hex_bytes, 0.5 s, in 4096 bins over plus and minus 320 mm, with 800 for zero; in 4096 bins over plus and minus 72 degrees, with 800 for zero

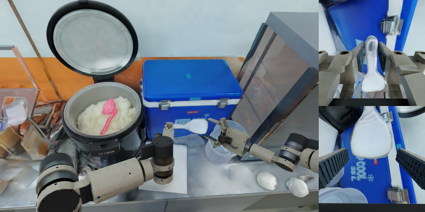R 244 663 467, -62 35 70, 7 -87 49, 74. L 73 655 458, 13 49 86, 4 -87 48, 21. Camera 988, 3 75 66, 100 -4 0

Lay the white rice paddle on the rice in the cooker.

7D98037D2800800800003800800800800800800FFF
